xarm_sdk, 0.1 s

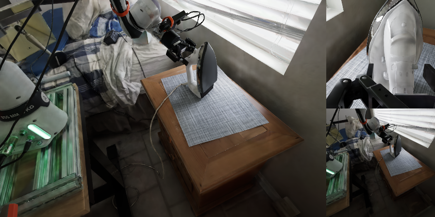R 613 56 159, 32 -85 -42, -93 -36 0, 75. Camera 281 -499 561, 18 65 -73, 91 -40 -13
arm.set_servo_cartesian([613.3, 56.1, 158.5, -179.5, -65.2, -69.6])
arm.set_gripper_position(732)

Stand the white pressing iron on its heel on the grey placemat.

arm.set_servo_cartesian([603.4, 74.0, 168.3, -179.8, -65.0, -69.3])
arm.set_gripper_position(728)
